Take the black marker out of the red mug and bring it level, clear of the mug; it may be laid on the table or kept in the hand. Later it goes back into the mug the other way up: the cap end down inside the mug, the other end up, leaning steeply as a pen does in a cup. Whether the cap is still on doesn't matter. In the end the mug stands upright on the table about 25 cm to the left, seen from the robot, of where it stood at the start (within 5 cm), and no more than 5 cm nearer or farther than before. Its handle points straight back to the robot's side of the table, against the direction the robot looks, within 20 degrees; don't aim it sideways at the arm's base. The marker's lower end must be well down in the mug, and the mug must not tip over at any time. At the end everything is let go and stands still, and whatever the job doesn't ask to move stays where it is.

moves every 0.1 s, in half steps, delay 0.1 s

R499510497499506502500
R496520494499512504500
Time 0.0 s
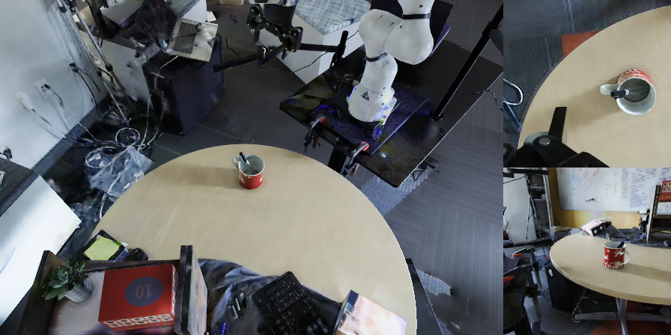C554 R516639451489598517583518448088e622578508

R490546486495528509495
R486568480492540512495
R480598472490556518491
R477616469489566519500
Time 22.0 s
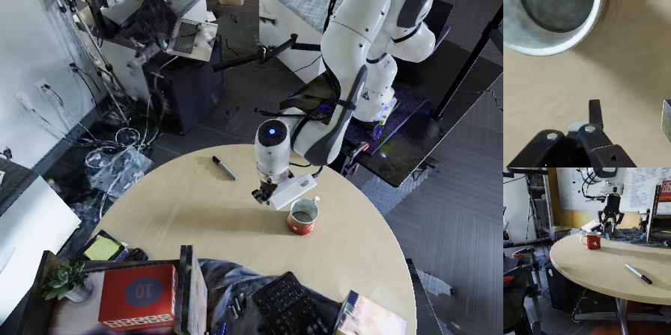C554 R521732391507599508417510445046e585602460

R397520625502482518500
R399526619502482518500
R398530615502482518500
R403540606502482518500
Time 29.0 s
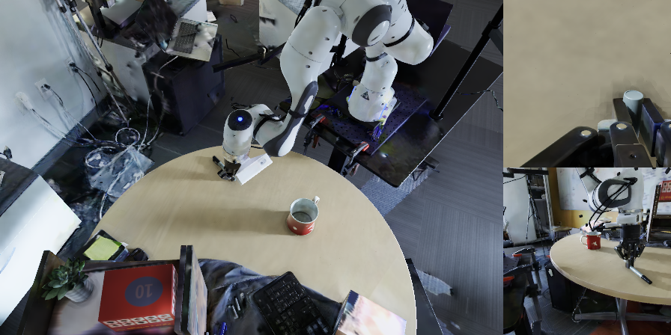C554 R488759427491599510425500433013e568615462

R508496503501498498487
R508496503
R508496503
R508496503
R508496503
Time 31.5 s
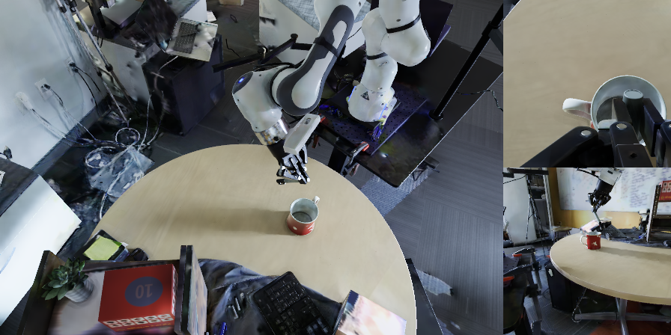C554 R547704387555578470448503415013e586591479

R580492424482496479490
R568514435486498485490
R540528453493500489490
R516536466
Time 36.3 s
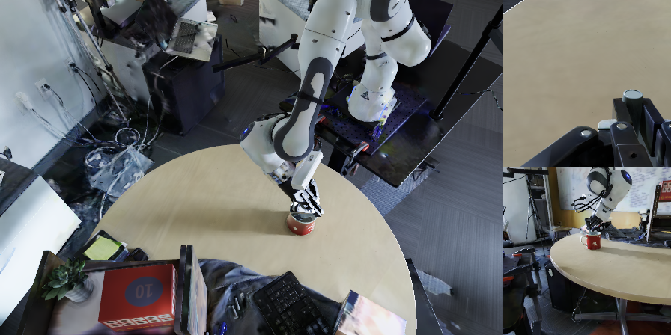C554 R559731376565567464451500413013e572606468

hold
hold
R500498500500500500532
R500496500500500500532
R500496500500500500532
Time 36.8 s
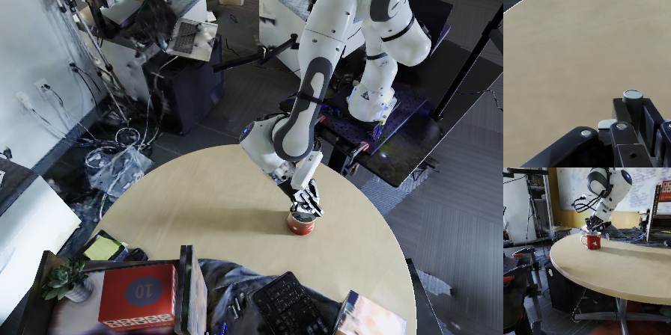C554 R559731376565567464451500413022e572606468

R499494502500500500523
R497484503500500500513
R494474506
R487444512
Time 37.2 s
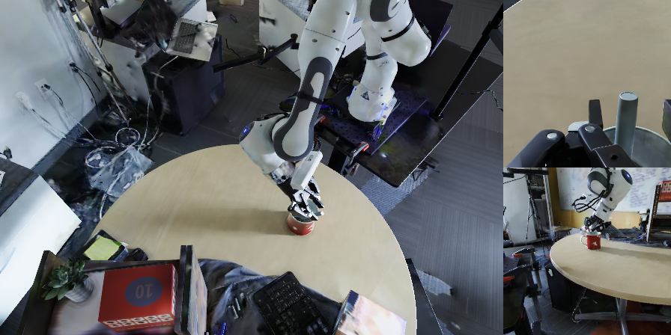C554 R558731376565567464451500413046e573606468

R481416519
R476390525
R475378529
R481394529504502495500
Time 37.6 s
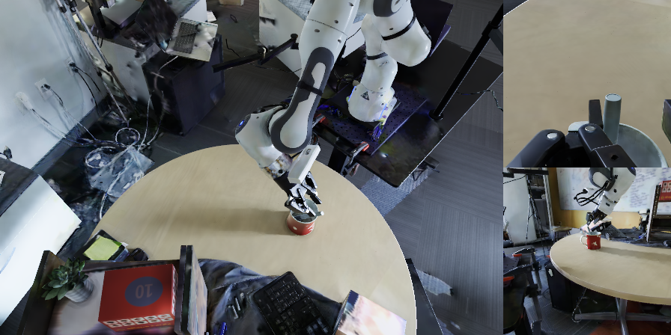C554 R554722376564567463452498412046e575603470

R490416528504502495500
R501450522505502493500
R509472518505502493500
R512486515505502493500
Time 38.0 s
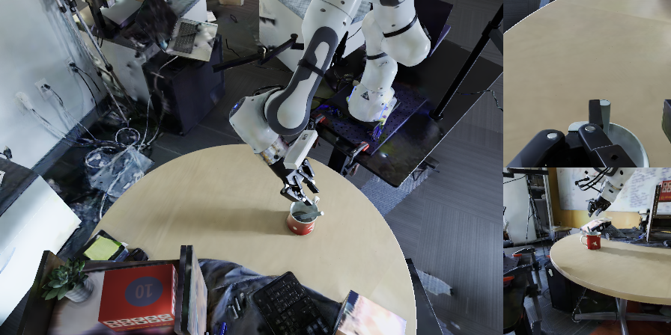C554 R551711378564568463452497412046e578598473

R512490515505500493500
R512490515504500495500
R510490514504502495500
R507490511
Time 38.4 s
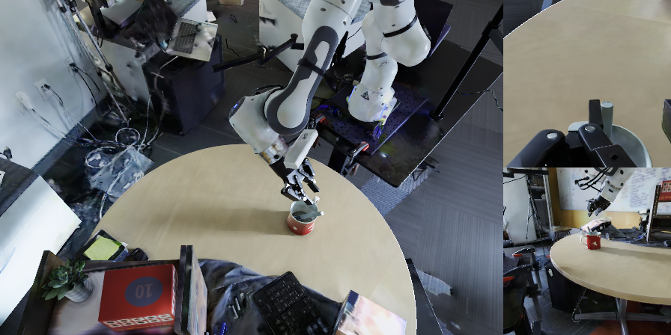C554 R552711378564567463452498412046e578598474

R505490510
R506492508
R506494506
R506496502
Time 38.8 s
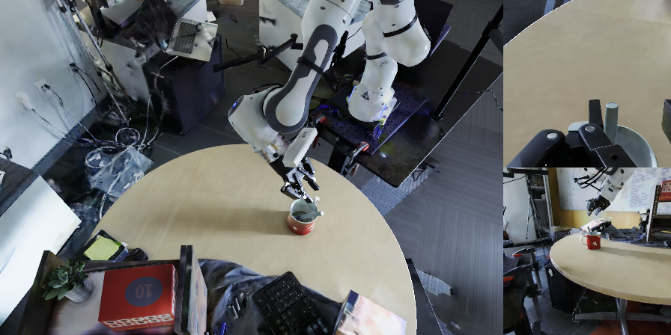C554 R552710379565566464451500413046e578598474

R504498499
hold
hold
R499502497
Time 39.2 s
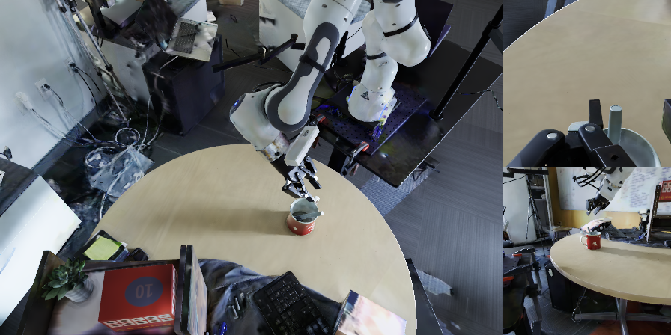C554 R553709380565567464451500413046e579597475

R496504499
R497502497
R497502497
R499502497
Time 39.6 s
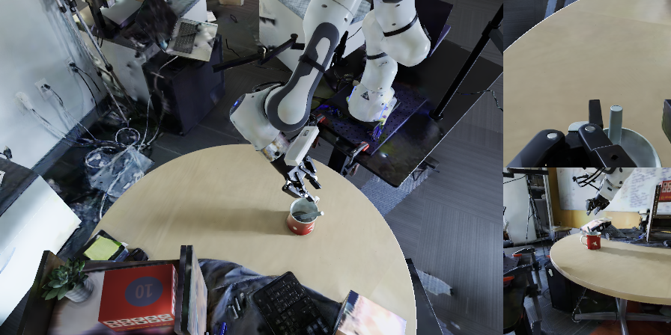C554 R553709380565567464451501413046e579597475

R499502497
R497502497
R497502497
R497502497
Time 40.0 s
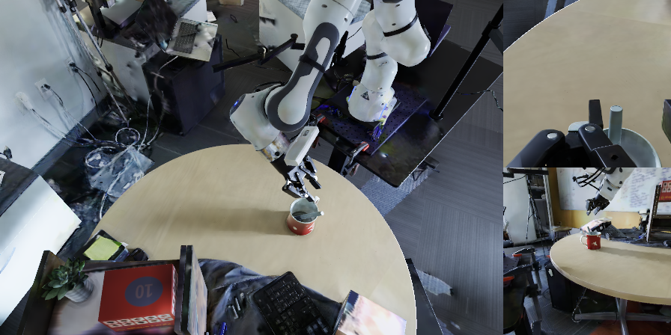C554 R553709380565567464451500413046e579597475

R499502497
hold
hold
hold
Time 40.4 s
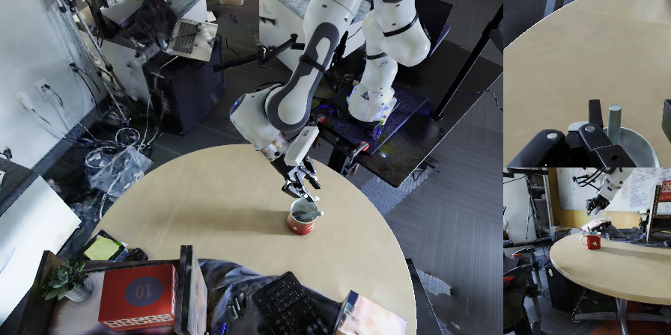C554 R553709380565567464451500413046e579597475

done
